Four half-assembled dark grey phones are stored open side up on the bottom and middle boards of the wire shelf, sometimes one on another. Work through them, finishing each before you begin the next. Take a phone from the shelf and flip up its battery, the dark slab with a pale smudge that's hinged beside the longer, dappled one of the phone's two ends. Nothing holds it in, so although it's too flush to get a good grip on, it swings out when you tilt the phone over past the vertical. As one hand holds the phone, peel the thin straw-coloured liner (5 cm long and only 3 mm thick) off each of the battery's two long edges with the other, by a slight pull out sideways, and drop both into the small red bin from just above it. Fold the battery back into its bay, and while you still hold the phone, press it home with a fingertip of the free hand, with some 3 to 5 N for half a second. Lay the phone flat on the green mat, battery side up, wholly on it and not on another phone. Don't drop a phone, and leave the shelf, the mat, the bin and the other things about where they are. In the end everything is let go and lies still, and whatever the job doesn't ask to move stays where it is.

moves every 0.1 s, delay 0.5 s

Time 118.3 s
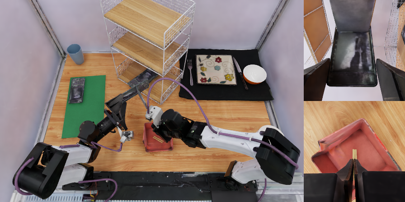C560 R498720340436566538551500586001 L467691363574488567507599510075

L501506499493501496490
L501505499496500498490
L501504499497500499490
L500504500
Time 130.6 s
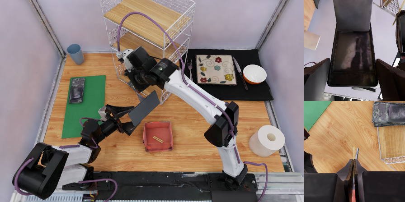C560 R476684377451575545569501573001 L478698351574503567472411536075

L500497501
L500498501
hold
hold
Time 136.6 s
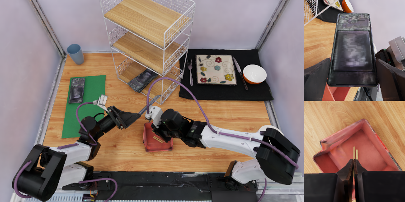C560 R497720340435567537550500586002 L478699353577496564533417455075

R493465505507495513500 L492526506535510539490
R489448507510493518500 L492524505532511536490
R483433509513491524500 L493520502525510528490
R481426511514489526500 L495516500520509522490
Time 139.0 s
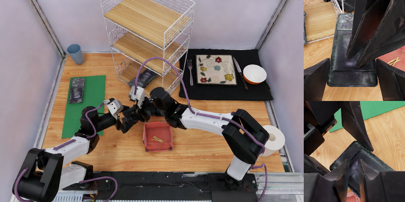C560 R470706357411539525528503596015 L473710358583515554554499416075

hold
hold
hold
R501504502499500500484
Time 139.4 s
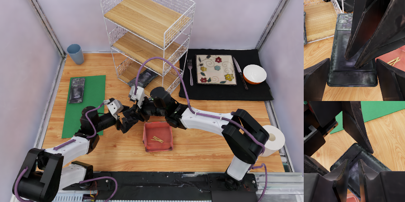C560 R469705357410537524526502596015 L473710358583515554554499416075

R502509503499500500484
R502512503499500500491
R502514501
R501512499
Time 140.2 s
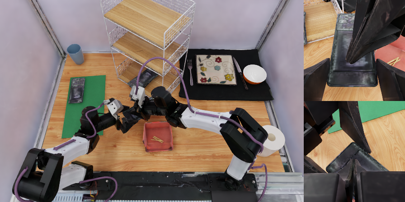C560 R470707358410537523526501597000 L473710358583515554554499416075

R501512498
R502512498
R502512498
R503512497498501497500
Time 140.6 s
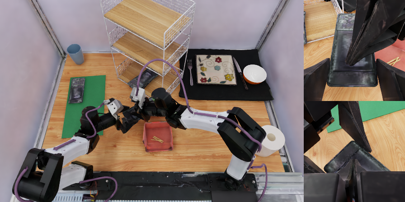C560 R470709358410536523525501597000 L473710358583515554555498416075

R503511498498501497500
R503511497498501497500
R503512497498501497500
R503511498498501497500
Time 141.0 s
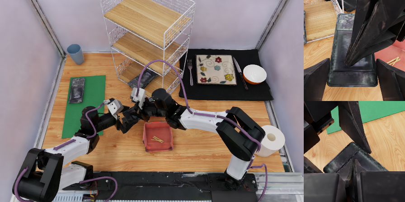C560 R469709358409534523525500597000 L473710358583515554555498416075

R503511498498501497500
R503511497497500497500
R503510497497500497500
R503511497497500497500
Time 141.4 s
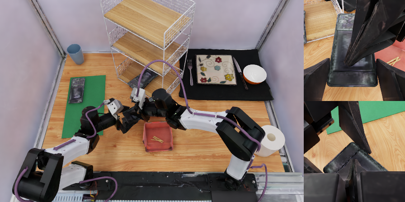C560 R469709358409534523525500597000 L473710358583515554555498416075

R503510497497500497500
R503510497497500497500
R503509498498500497500 L501498501
R503509498498500497500 L501498501
R503509498498500497500 L500498501
R503508498498501497500 L500497501
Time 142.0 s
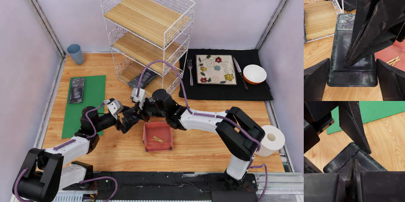C560 R469709358409533523525500597000 L473710358583516554555498416075

R503507498498501497500 L500497501
R503507498498500498500 L501496501
R503506500498501498500 L500497501
R503506500 L500497501
R502505498 L500497501
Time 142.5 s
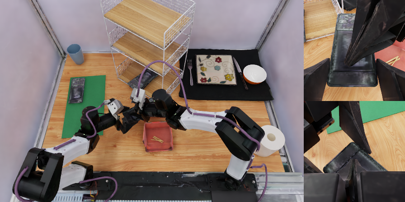C560 R469710358409534523524500597000 L473711358583516553554497416075

R502505499 L500497501
R502505499 L500497501
R502505499 L500497501
R502505499 L500497501
R502505499 L500497501
R502505500 L500497501
R502505499 L500497501
R502505500 L500497501
R502505499 L500497501
R502499500 L501497501
R502494499 L500497501
R502483500 L501497501
R502472499 L500497501
R516464496499505499500 L500497502
R528456492501509500500 L498498503
R546455488502515501500 L497501503
R555456485503518503500 L497504502498498501490
R558455487504521506500 L490504508495493502490
R557451490506522508500 L483503514493489502490
R545439497510521512500 L470500523490481503490
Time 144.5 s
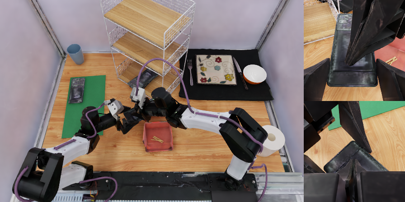C560 R472708357411540523526502596000 L475709357585514551552498415075

R536431503513519515500 L460500528486476504490
R524433507514516517500 L445502529481469504490
R518440508513513516500 L436505527478465503490
R508445510512510516500 L432518530475462502490
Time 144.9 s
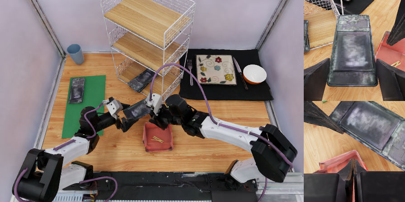C560 R493710348422553534542503591000 L473706359583509555555503416075

R500445512512507517500 L433530535474462501490
R492444514513505518500 L439547543474465501490
R487444515513503519500 L443557548475467500490
R484443516514502519500 L445563548478469500490
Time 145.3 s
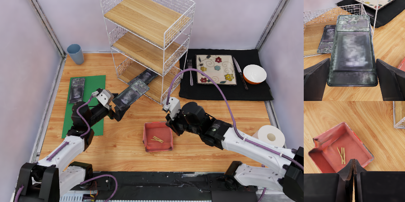C560 R510705344431555547556500583000 L461695370567507574574507433075

R482442516515501520500 L446558547483470500490
R482441517515501520500 L449548541490473500490
R481441517515501520500 L453541536494475500490
R481442517515501520500 L464538526496481500490
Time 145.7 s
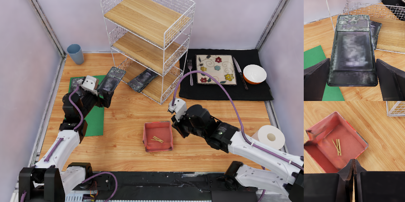C560 R515706343436558550561499579000 L440694382535515592593502464075

R481447516514500518500 L473538518496485500490
R481454515512500516500 L484536510496491499490
R484463513510500513500 L491533505496494499490
R487474510508499510500 L495527501497497498490
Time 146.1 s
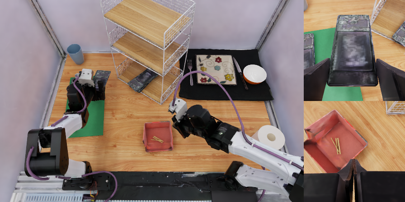C560 R516705343437558551562499578000 L424711396508530595600500492075

R491483507506499507500 L498524498496498498490
R493488504504499504500 L500522496495499498490
R495493502503499503500 L501523493493499498490
R497497500 L501525492492500498490
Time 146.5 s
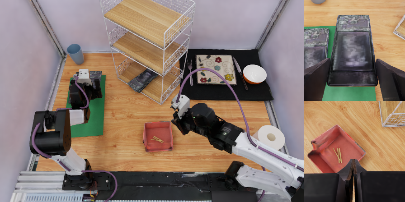C560 R514697345432548555563500578000 L416720402494531595600501506075

R498500499 L501527491491500498490
R499502498 L502528490490500498490
R500504498 L502529490490500498490
R500504498 L502528490490500498490
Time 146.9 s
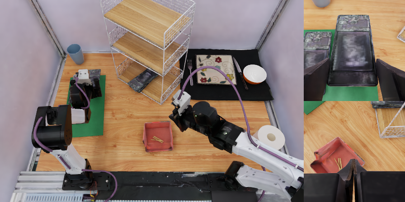C560 R511692347429541558563500577000 L415720404492526596600501508075

R501504499 L502524491491500498490
R501504499 L502518491493500499490
R501504499 L501512493495500499490
R501504499 L501506496
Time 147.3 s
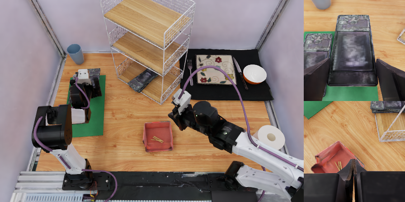C560 R511691348429538558563500577000 L414720404491526596600501509075

R501504499 L501502499
R501504500
R501504499 L500497501
R501504499 L500497501
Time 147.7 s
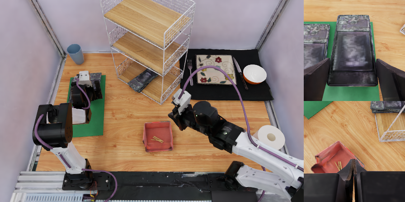C560 R511691348429538558563500577000 L415725403492532594600500509075

R501504499 L500497501
R501504499 L500497501
R501504499 L500497501
R501503499 L500497501
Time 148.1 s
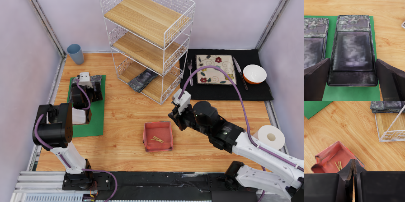C560 R511691348429539558563500577000 L415727401492535593600500509075

R501503500 L500497501
R501503500 L500498501
R500502500 L500497501
L500497501
L500498501
L500498501
L501501502
L501506502
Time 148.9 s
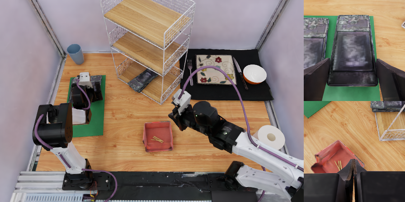C560 R511691348429539558563500577000 L415727401492535593600500509075

L501512502
L501518501
L501517500
L501515498
L501513498
L501515497
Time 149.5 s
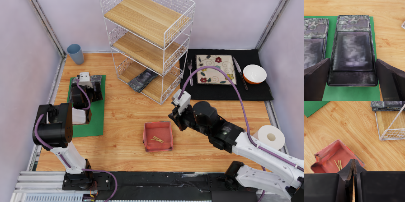C560 R511692348429540558563500577000 L415727402492534594600500509075

L501515496
L501517495
L501518495
L501520494497500500490
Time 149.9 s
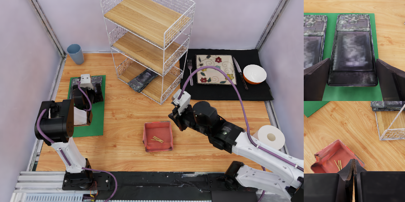C560 R511692348429540558563500577000 L415731402492533594600500509075

L501520494496500500490
L501521493496500500490
L501520493495500500490
L501519493495500500490
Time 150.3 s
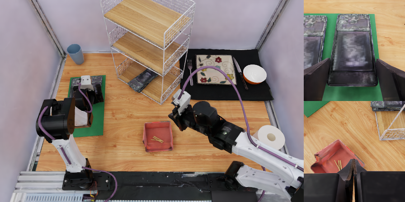C560 R511692348429540558563500577000 L415732402492531595600500509075

L501518493494500500490
L501518493494500500490
L501518493494500500490
L501518493494500500490
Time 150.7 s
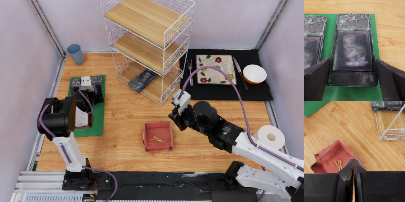C560 R511692348429540558563500577000 L415733403492529595600500509075

L501517493494500500490
L501516493494500500490
L501515493494500500490
L501515493494500500490
L501513493494500500490
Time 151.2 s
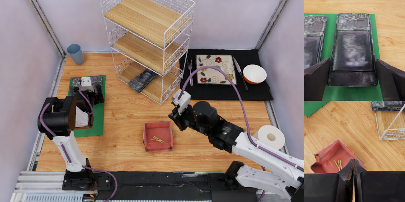C560 R511692348429540558563500577000 L415733403492528596600500509075

L500511494495500500490
L500508495496500500490
L499502499
hold
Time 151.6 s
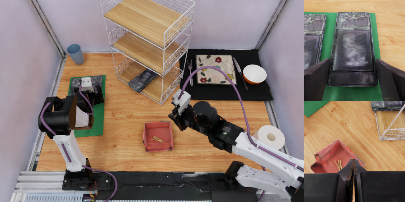C560 R511692348429540558563500577000 L415734402491529595600500509075

hold
hold
hold
L501498501
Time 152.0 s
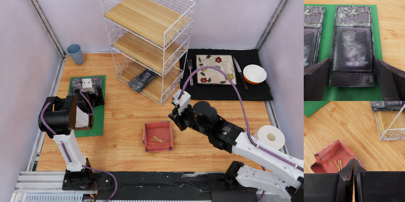C560 R511692348429540558563500577000 L415737401492533594600500509075

L500498501
L500498501501500500514
L499498501501500500512
L500498501501500500512
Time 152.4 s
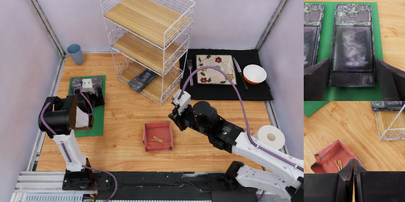C560 R511692348429540558563500577000 L415738401492534594600500509075

L500495502
L501495502
L500495502
L500496502
L499488502
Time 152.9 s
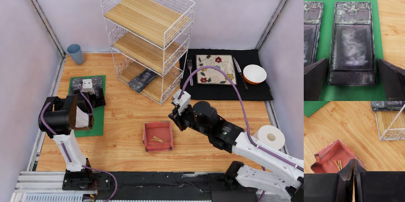C560 R511692348429540558563500577000 L415738400492535593600500509085

L500479502
L509465506502505499500
L518451510504510499500
L543452519507524497500
L566459527510537496500
L585472525511548495500
L593480517511553495500
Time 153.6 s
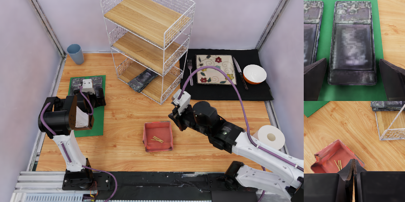C560 R511692348429540558563500577000 L415738400492536593600500509086

L587483506512551495500
L579477501514549495500
L568472500517542496500
L560472501517537496500
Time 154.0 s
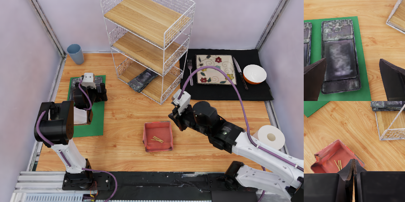C560 R511692348429540558563500577000 L424727404509532594600497491086

L550477504515528497500
L541482507513522498500
L530483509511514498500
L521484511510509499500
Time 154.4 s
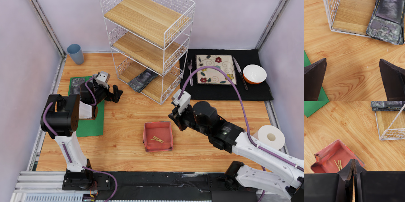C560 R511692348429540558563500577000 L447729406551527582586491450086

L513483509509506499500
L509483509508505499500
L507483508508504499500
L507483508508504499500
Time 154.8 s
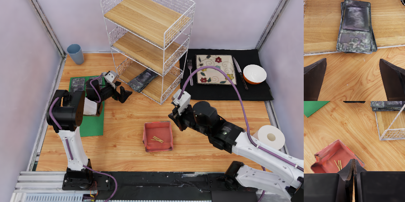C560 R511692348429540558563500577000 L460728406570520568571493430086

L506484508507504499500
L507484507507504499500
L506486506506503500500
L504491503504502500500
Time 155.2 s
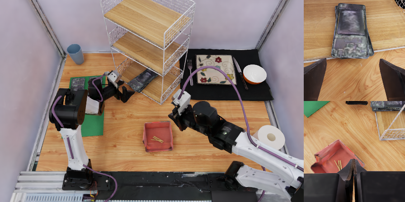C560 R511692348429540558563500577000 L463728407573519566568493427086

L503496501
L501498500
hold
hold
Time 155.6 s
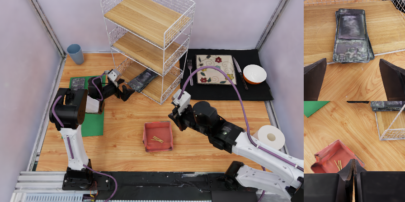C560 R511692348429540558563500577000 L463725408574516566567496426086

hold
L504502504
L508505508
L515509515500498500500
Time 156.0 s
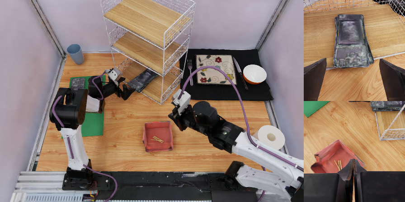C560 R511692348429540558563500577000 L464724409575514565565498424086

L517514518499497500500
L512514515498496500500
L508512515498495500500
L505509515499495500500
L505509515499495499500
L505511512498495499500
L503509508498496499500
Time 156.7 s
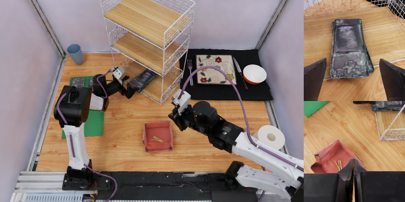C560 R511692348429540558563500577000 L470726412577514563563499423086

L500508507498496499500
L499507507499496499500
L499509507498496499500
L500510505498497499500
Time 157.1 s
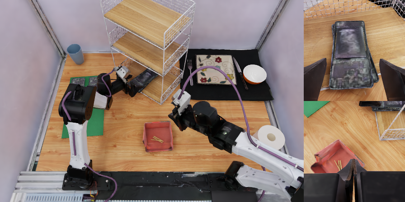C560 R511692348429540558563500577000 L473728416576514564565500424086

L500509504498497499500
L499507503498497499500
L498505503499497499500
L498503503499497499500
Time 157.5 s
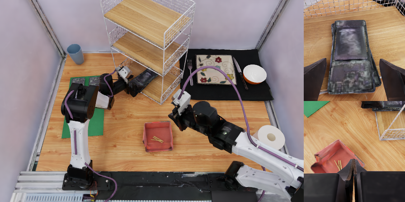C560 R511692348429540558563500577000 L474730417575514565565500424086

L498503503499497499500
L498503503498497499500
L498503503498497499500
L498503502498498499500
